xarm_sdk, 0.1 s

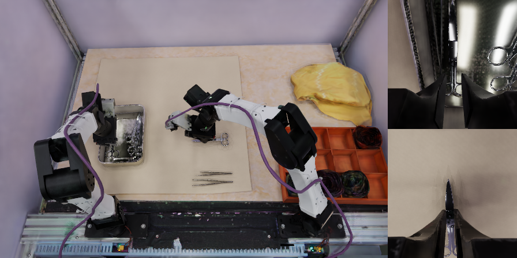R 302 27 33, -1 33 -94, 100 1 -1, 10. L 292 363 31, 32 1 -95, 5 -100 0, 18. Camera -162 27 960, 48 3 -88, 1 -100 -3
right.set_servo_cartesian([302.2, 27.2, 33.1, -179.4, -19.6, 90.1])
right.set_gripper_position(97)
left.set_servo_cartesian([291.8, 363.2, 30.9, 179.8, -18.5, 3.2])
left.set_gripper_position(171)

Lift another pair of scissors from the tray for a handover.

right.set_servo_cartesian([301.4, 26.4, 19.2, -179.5, -19.6, 90.0])
right.set_gripper_position(0)
left.set_servo_cartesian([294.5, 363.6, 22.4, 180.2, -19.3, 3.2])
left.set_gripper_position(159)
